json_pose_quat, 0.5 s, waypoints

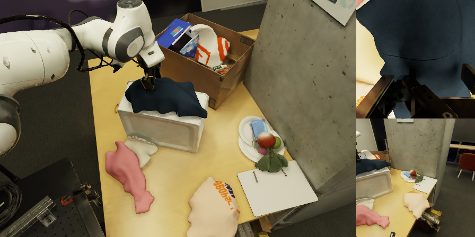R 747 317 378, 16 2 -99, 71 69 13, 63. Camera 459 -313 1044, 32 52 -79, 85 -53 0
{"arm": {"position": [0.747, 0.317, 0.378], "rotation": [0.070, 0.390, 0.917, 0.039], "gripper": 0.063}}

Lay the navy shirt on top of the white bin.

{"arm": {"position": [0.744, 0.318, 0.379], "rotation": [0.064, 0.392, 0.917, 0.041], "gripper": 0.088}}
